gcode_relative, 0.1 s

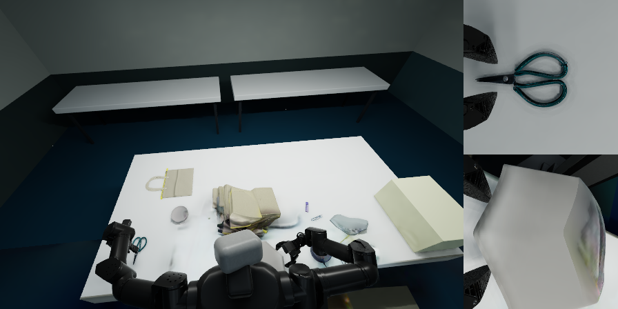R 200 -287 18, -16 49 -86, 95 31 0, 87. L 319 675 62, -5 1 -100, -7 -100 -1, 42. Camera -70 12 1349, 68 -4 -73, -9 -100 -3

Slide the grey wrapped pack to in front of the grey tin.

T1 G91 G1 X-0.5 Y6.3 Z-0.3 A0.0 B0.0 C0.0 S88.4
T2 G91 G1 X0.0 Y0.0 Z0.0 A0.0 B0.0 C0.0 S41.7
